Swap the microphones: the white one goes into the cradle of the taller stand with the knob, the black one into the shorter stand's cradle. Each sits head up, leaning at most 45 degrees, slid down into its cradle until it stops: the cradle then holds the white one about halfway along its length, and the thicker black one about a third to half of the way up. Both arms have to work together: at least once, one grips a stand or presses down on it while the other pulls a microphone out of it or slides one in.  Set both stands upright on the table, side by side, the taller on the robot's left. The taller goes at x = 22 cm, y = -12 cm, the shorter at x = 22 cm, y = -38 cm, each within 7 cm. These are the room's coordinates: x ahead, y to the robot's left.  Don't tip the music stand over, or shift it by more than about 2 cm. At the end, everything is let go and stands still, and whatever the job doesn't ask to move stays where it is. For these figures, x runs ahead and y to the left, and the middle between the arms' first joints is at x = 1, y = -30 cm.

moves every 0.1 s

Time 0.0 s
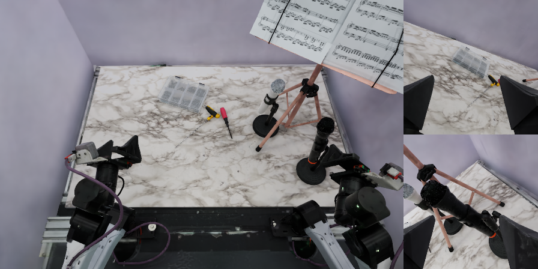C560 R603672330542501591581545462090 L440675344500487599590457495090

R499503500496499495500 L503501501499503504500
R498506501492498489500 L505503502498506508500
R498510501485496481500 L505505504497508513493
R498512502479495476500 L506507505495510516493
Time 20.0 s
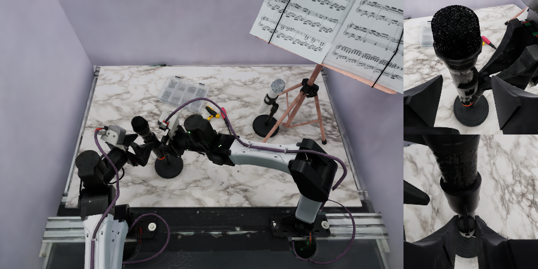C560 R463701352411535531532500595024 L456686351551506586585484450066

R500507501 L505499523501496500500
R500507501 L501498516502496500500
R499507500 L499497511502497500500
R499507500 L498495506503498500500
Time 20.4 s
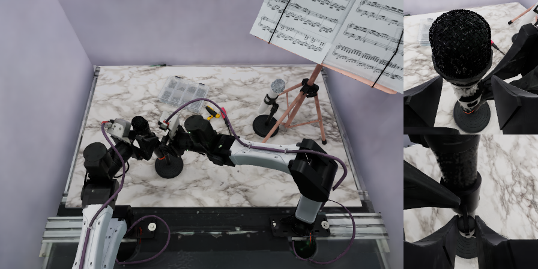C560 R463701353411534531533500595024 L457688356550508586586483452066

R499507500 L498494503503499500500
R500507500 L499494501
R500506500 L499495501
R500507500 L499495501
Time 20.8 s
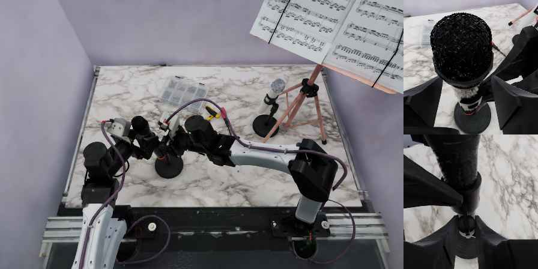C560 R463701353411533531533500595023 L457688356550507586586483452066

R500506500 L499496501
R500507500 L499496500
R500507500 L499497500
R500507500
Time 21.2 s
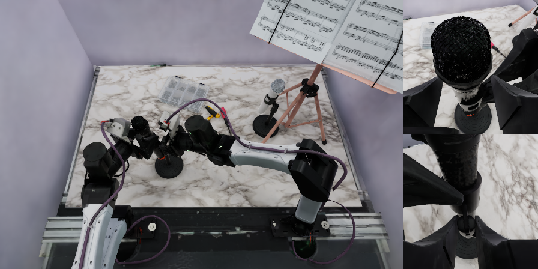C560 R463701353411533531533500595023 L457687357550506587586484452066

R500507500
R500507500 L500499499500500500460
R500507500 L500499499500500500460
R500507500 L500499499500500500460
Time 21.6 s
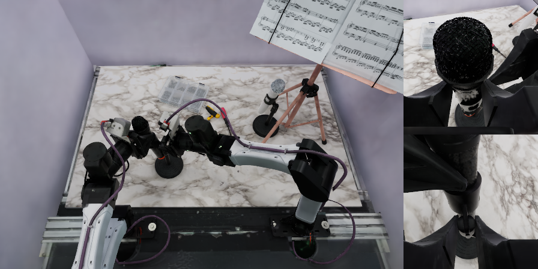C560 R463701353411533531533500595023 L457687357550506587586484452036

R500507500 L500500499500500500465
R500507500 L500499499500501500465
R500507500 L500499499500501500465
R499507499 L499495499
R500507500 L498491499
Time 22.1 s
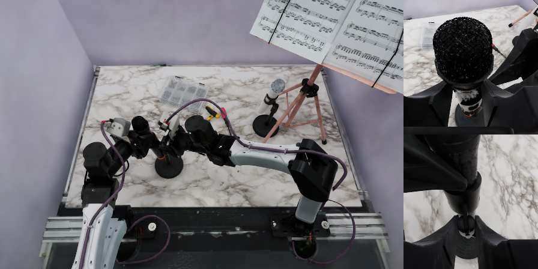C560 R463701353411533531533500595023 L457687357550506587586484452036

R500507500 L497482499
R500506500 L495474500
R500506500 L494462501
R500506501 L492450502503501500490
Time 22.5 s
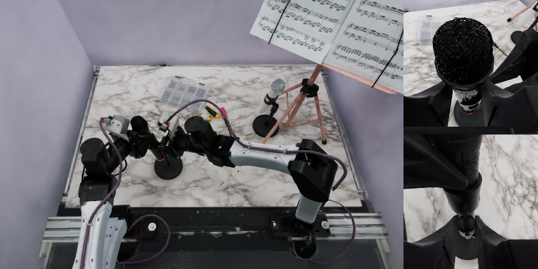C560 R462701352411533530532500595023 L456687356551511585585481451037

R501506502 L491441502506499500490
R502507503500500497490 L491433502510499500490
R503509504501500496490 L493431503514498500490
R504511505501501495490 L494429504518498500490
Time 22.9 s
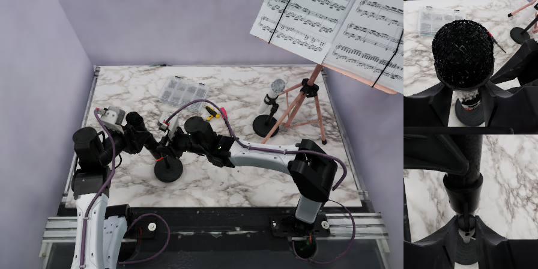C560 R461700351410531529531502595023 L454684356551520584586476454037

R505510506501501495490 L497440503517499500490
R504509504501500495490 L500468502510501500490
R503508503500500496490 L501482502506501500490
R503508503500500496490 L501483502506501500490
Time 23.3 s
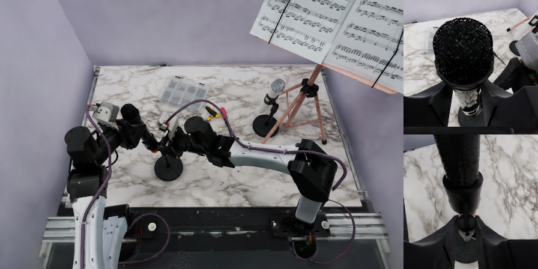C560 R462701351410532530531501595023 L453672356549510587587481453037

R503508503500500496490 L501483502506501500490
R503507503500500497490 L501483502506501500490
R502507503 L501484502506501500490
R502506502 L501486501505501500490
